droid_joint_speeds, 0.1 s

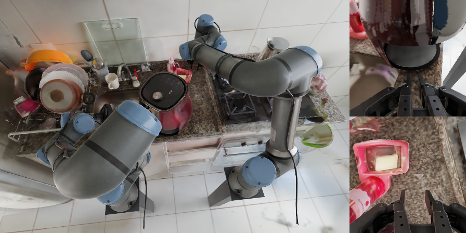R joints -68 -117 -82 -67 94 42, 673 -151 164, 3 9 -100, -34 -93 -10, 34. L joints -38 -76 -142 -91 48 139, 345 244 134, 24 -77 -59, -96 -29 -1, 13. Camera -148 41 968, 51 -3 -86, -10 -99 -2

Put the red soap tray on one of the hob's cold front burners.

[0.00, -0.36, 0.29, -0.17, -0.03, 0.09, 0.64, 0.00, 0.00, 0.00, 0.00, 0.00, 0.00, 0.86]
